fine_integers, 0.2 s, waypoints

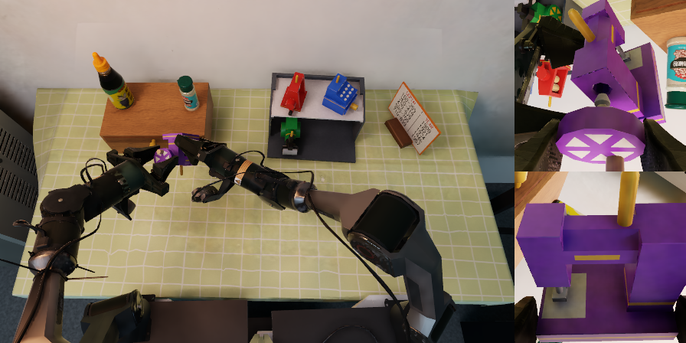R 350 180 195, 53 85 -2, -42 28 86, 76. L 293 221 237, 72 -50 -48, 54 84 -7, 42. Camera -13 19 861, 40 2 -91, 2 -100 -1
35024,18000,19477,192,18419,15431,7598,29335,22098,23744,5495,20307,-4236,4155

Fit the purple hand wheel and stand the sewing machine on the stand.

35024,18000,19477,198,18444,15414,3544,29363,22063,23725,5506,20298,-4251,0
